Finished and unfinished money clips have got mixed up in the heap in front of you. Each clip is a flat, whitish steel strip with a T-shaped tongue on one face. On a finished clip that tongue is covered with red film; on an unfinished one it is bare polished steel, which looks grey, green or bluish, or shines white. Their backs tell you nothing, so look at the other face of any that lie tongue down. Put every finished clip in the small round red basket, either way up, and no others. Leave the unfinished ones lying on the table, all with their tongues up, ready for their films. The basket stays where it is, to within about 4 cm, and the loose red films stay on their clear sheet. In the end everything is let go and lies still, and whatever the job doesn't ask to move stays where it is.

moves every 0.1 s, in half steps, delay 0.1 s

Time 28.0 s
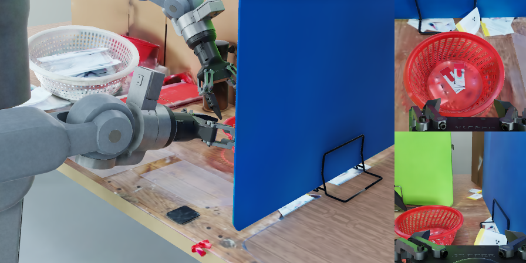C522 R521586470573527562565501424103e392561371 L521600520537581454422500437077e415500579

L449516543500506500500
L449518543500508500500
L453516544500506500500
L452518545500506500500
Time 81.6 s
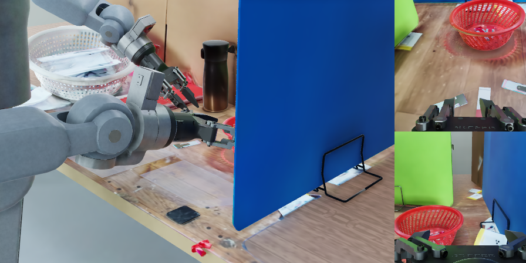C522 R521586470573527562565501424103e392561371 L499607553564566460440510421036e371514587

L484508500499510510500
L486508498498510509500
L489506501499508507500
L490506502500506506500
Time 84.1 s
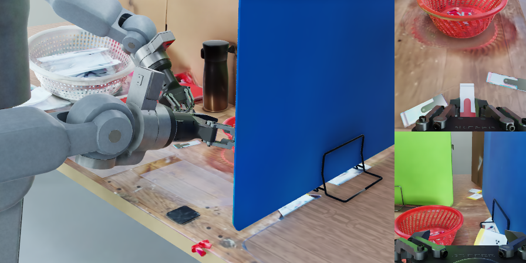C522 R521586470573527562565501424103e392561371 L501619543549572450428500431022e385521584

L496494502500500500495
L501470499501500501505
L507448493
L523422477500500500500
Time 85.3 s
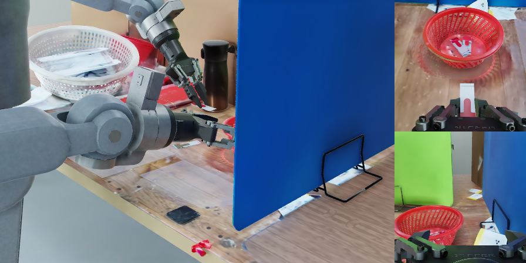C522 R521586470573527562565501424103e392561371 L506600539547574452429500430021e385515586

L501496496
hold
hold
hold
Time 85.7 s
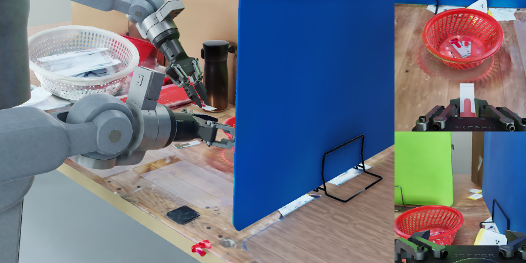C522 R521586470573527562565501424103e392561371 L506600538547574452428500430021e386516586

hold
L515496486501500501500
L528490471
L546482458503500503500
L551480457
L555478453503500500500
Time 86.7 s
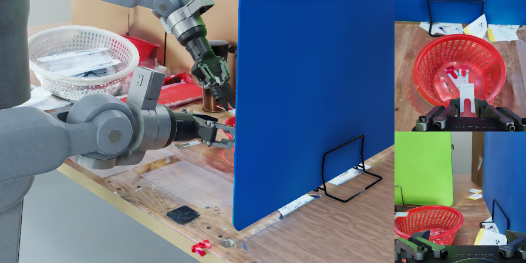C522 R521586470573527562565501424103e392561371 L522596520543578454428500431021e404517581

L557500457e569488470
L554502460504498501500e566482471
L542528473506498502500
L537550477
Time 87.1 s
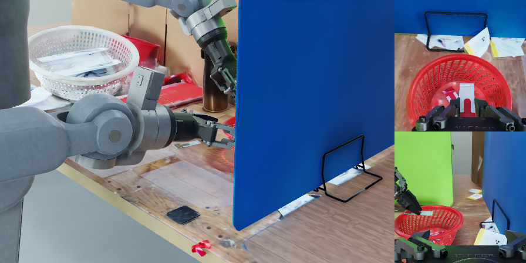C522 R521586470573527562565501424103e392561371 L532596510542579456428500431021e417517575

L525552487
L517558493503498503500e531508477
L517564496e531508474
L510548498
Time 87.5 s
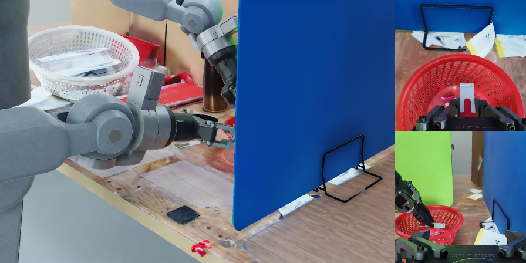C522 R521586470573527562565501424103e392561371 L536607506541580457428500431021e424519569

L505530507
L506520508
L503514505500500500514
L502508504501500501514e510482498
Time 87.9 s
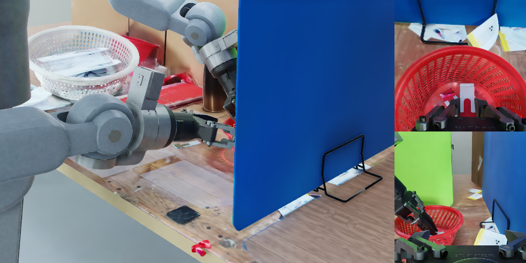C522 R521586470573527562565501424103e392561371 L537612505541581458428500430022e426521567

L500502506501500501511e510478501
L505500507
L495480514
L487462521
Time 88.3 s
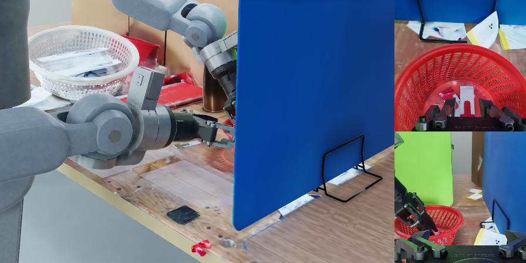C522 R521586470573527562565501424103e392561371 L537613506540581458428500431034e427518567

L479436527
L475422526e468438539
L474428523e472438531
L480442520
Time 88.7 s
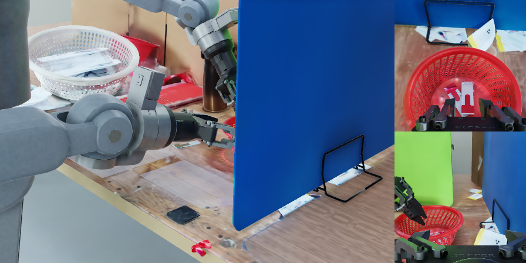C522 R521586470573527562565501424103e392561371 L533601511541581458428500430034e422511573

L485474508
L493492502
hold
hold
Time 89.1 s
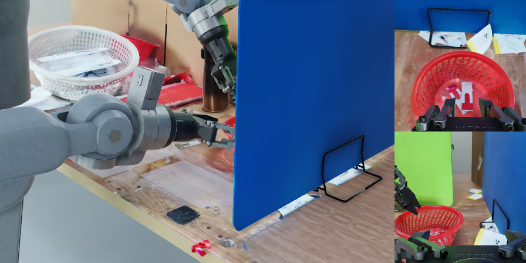C522 R521586470573527562565501424103e392561371 L531595513541581458428500431034e419506576

hold
L492480506500500500540
L489458512500500500540
L486426519500500497531
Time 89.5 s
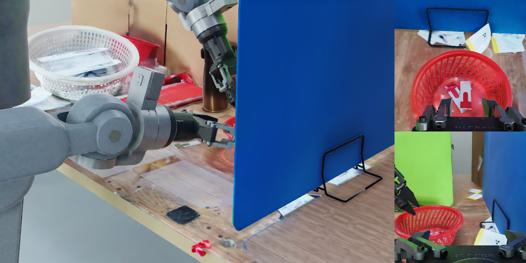C522 R521586470573527562565501424103e392561371 L529594514540581458428500431053e418504576

L480408520500500497512
L483416517e475430516
L486434509e486432506
L492470509
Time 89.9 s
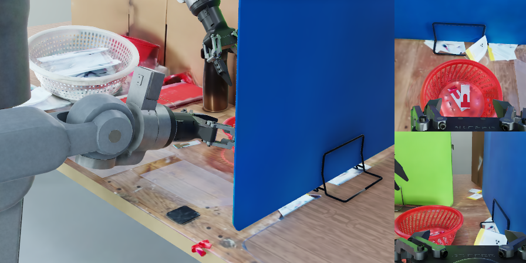C522 R521586470573527562565501424103e392561371 L526578517541581458428500430074e413495580

L498490506
hold
hold
hold
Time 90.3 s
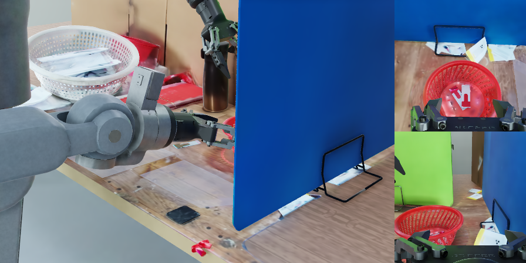C522 R521586470573527562565501424103e392561371 L525575518541581458428501430074e412491580

hold
hold
hold
hold
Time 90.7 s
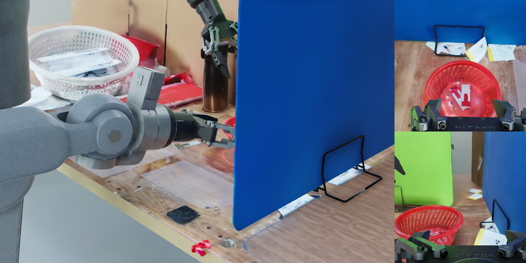C522 R521586470573527562565501424103e392561371 L525575518541581458428501430074e412491580

hold
hold
hold
hold
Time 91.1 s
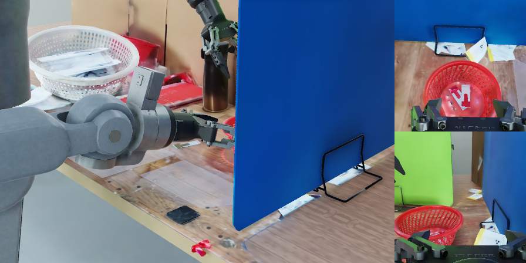C522 R521586470573527562565501424103e392561371 L525575518541581458428501430074e412491580

hold
hold
hold
hold
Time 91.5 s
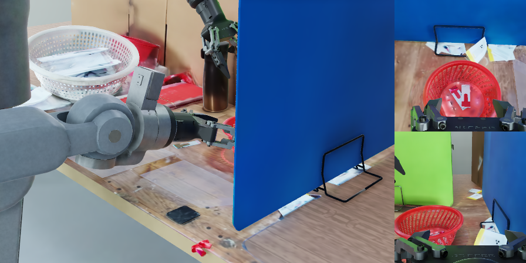C522 R521586470573527562565501424103e392561371 L525575518541581458428501430074e412491580

done
